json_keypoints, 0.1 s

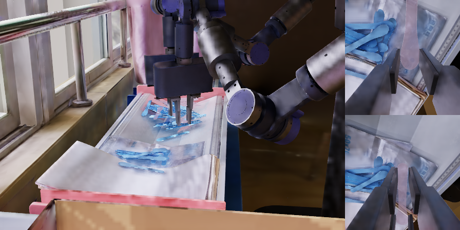R 470 -43 90, -5 10 -99, -91 -42 1, 13. L 432 43 93, 2 -17 -99, -91 -42 6, 22. Camera 316 1157 471, 12 -94 -31, -99 -13 0
{"right": {"points": [476.2, -54.8, 209.2, 484.8, -36.2, 89.8, 454.7, -50.2, 90.0]}, "left": {"points": [430.2, 63.5, 211.3, 413.3, 34.1, 94.3, 451.6, 51.9, 91.9]}}

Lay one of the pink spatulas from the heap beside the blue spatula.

{"right": {"points": [476.1, -54.8, 209.1, 483.8, -36.6, 89.7, 455.8, -49.7, 89.9]}, "left": {"points": [430.1, 63.4, 211.3, 415.6, 35.2, 94.1, 449.0, 50.7, 92.1]}}
